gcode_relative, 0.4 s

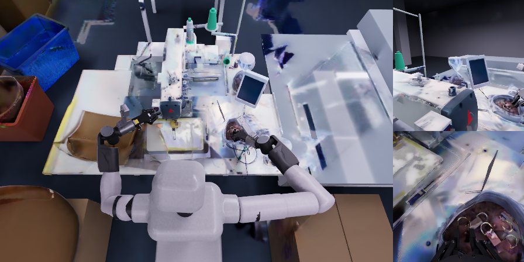R 459 -251 70, 56 45 -70, 63 -78 0, 15. L 496 173 231, 58 -81 -9, -81 -58 0, 19. Camera -109 -28 1208, 45 -1 -89, 1 -100 1

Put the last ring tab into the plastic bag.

T1 G91 G1 X-0.2 Y-0.2 Z-14.0 A0.0 B0.0 C0.0 S0.0
T2 G91 G1 X0.0 Y0.0 Z0.0 A0.0 B0.0 C0.0 S20.0
